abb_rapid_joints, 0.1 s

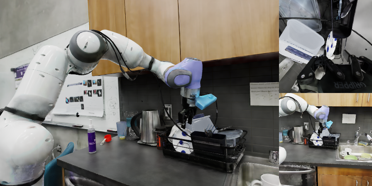R joints -2 24 -27 -92 34 118 -121, 668 -230 192, 26 24 -93, -95 22 -21, 59. Camera -170 -551 387, 81 59 -2, 59 -81 -5
MoveAbsJ [-2.1,23.8,-27.0,-91.7,34.1,117.9,-120.7], vmax, fine, tool0;
g_MoveTo 58.6;

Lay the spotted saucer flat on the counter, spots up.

MoveAbsJ [-3.9,25.8,-26.0,-89.0,36.0,116.5,-123.0], vmax, fine, tool0;
g_MoveTo 58.7;
